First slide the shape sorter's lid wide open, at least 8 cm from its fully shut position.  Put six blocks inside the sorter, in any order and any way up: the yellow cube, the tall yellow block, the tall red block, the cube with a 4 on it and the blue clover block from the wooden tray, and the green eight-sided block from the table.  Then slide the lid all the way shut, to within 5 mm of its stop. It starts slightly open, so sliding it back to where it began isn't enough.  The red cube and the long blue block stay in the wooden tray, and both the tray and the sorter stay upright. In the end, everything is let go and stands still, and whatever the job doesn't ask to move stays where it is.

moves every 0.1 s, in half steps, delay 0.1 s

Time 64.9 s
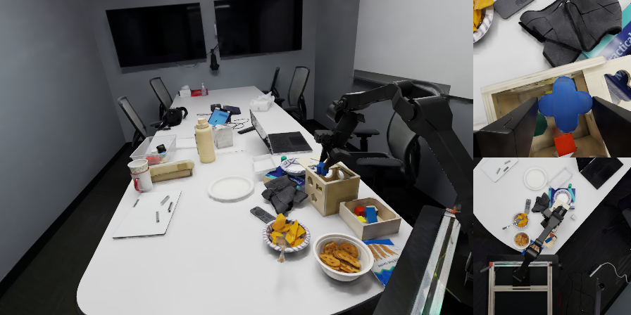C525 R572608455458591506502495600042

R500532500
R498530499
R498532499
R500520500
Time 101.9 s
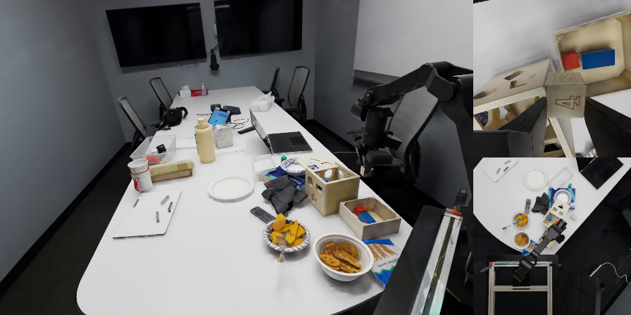C525 R601605437495600506491506401027

hold
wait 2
R498496506500498500500
R491496520503490499500
R482496540503480499500
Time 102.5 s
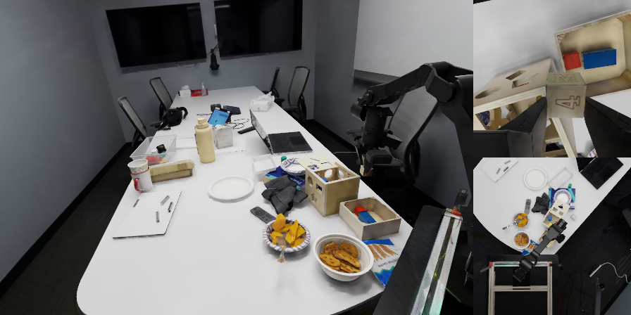C525 R601605438495600506492506401027

R470498555503470497500
R464500560504464495500
R460502560506462496500
R461504556506464496500
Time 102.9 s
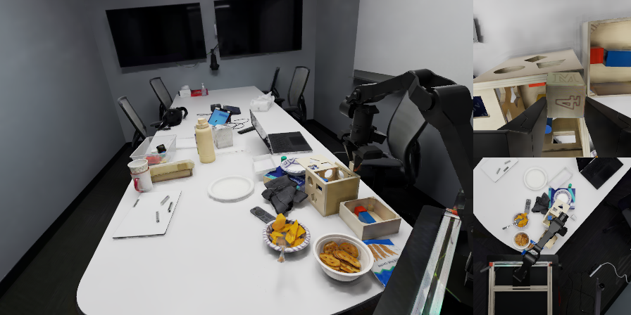C525 R595605449496600508513508401027

R465506545503468497500
R472508533503474497500
R483504519503482497500
R493502508501492498500
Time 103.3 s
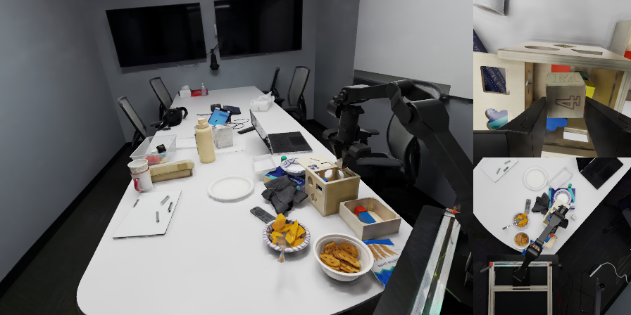C525 R588607457496599509533510406027

hold
hold
hold
hold
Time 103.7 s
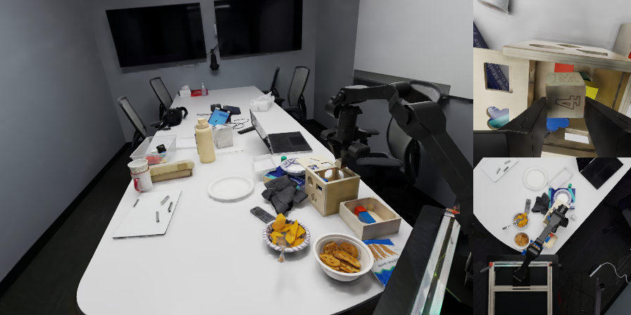C525 R588607458496599509535510407027

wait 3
R500514500497500501500
R501524503497502503500
R499530502495502502500
R500530500495502502500
R501528503497502503500
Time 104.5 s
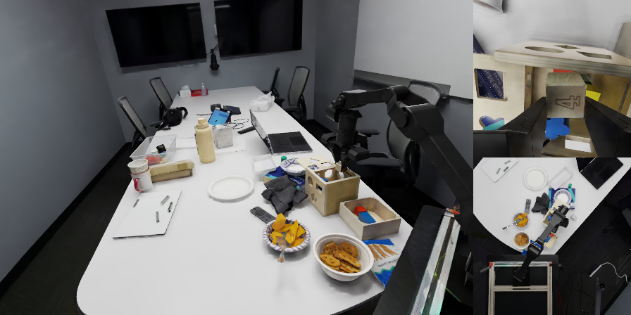C525 R588611458495600507534508406027

R499528502497502503500
R502530501495504502500
R500532500494502504500
R499518502
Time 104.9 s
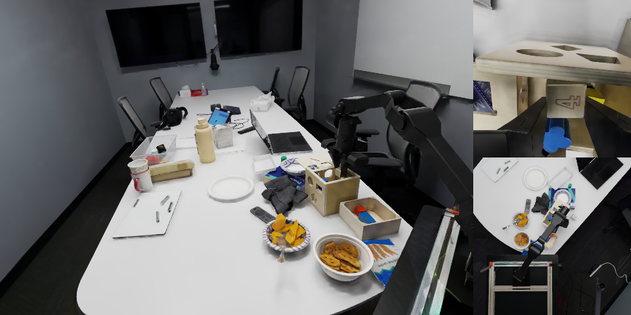C525 R588617458494600504532506406027

R500518500497500501500
R500522500
R499528502496500499500
R497530501
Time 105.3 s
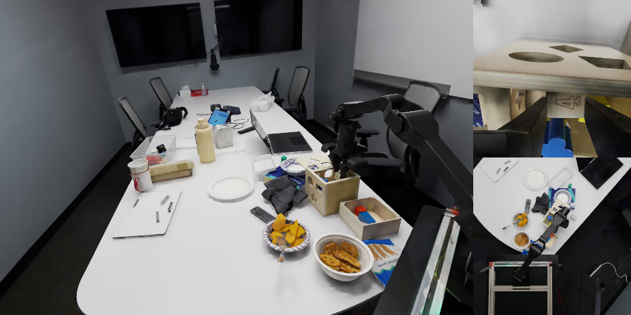C525 R588622458492600502531505405027

R500518500
R499510497
R497506501
R500508500
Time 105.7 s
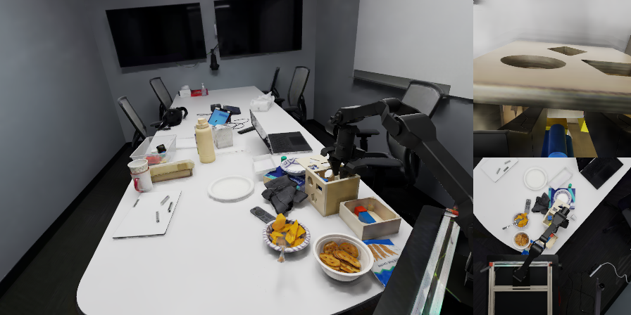C525 R588625458492600501532503405027

R500506500
R500502500498500499514
R499502497498500499512
R500500500500500500507
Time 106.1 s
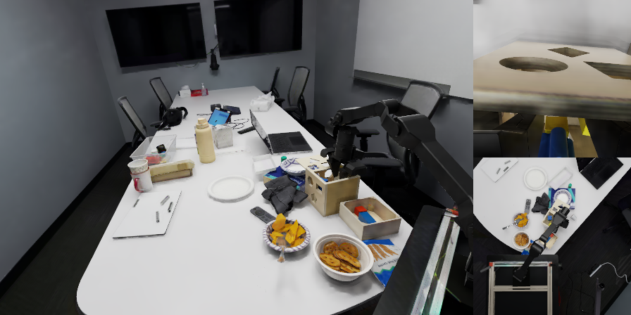C525 R588626458493600501532503405036

hold
hold
hold
hold
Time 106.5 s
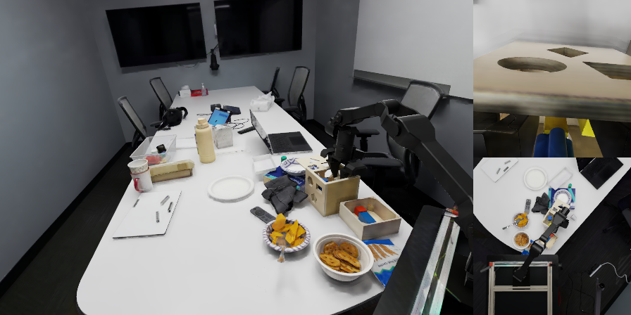C525 R588626458493600501532503405038

hold
R500488500502498501500
R500476500
R500472500504496499500
R499472504508482496462
R497472509508468494462
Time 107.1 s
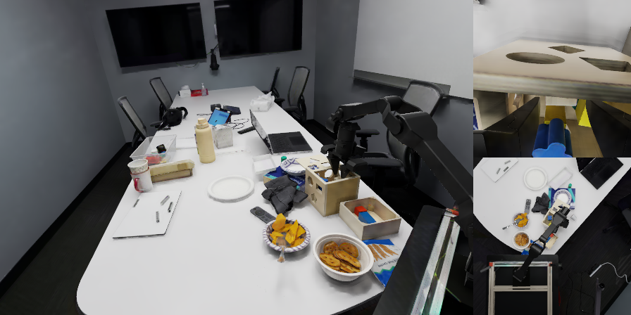C525 R588622458493600502534505406030

R497482508506476496478
R498486506506478496500
R497486508508472494500
R495478513511464493500
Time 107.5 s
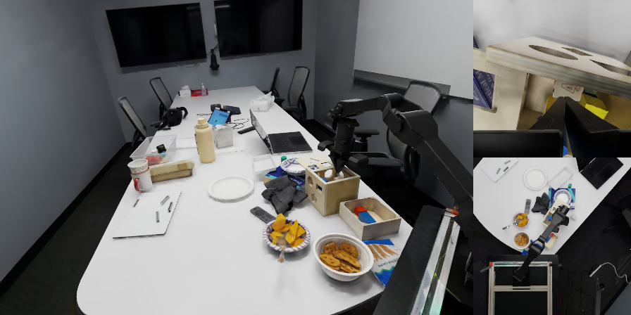C525 R588618460495600506551508414000

R496478511510462491500
R496478511509464493500
R496478511511462493500
R497480509509462493500
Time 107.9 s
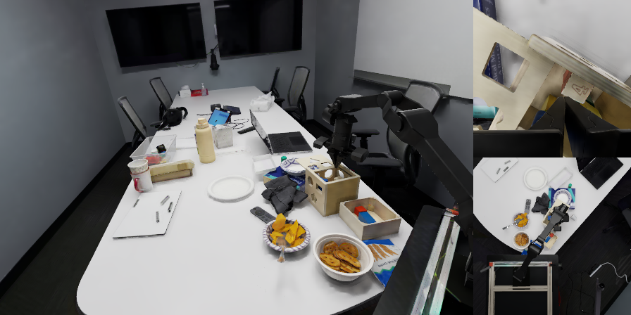C525 R587614462497599512572511431000

R496478511509462493500
R496478511511464493500
R496480511511464493500
R496478511509464493500
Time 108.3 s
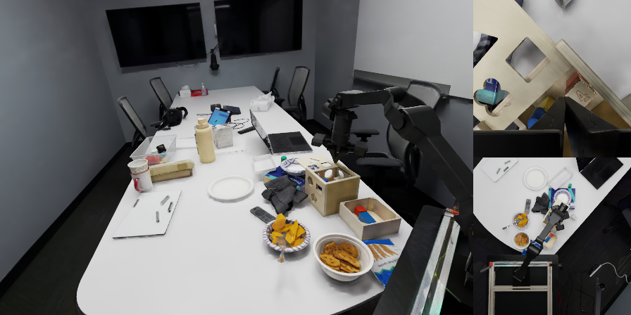C525 R587610464497598518587511453000

R496478511510464491500
R496478511511464491500
R496478511511462493500
R496478511509462493500
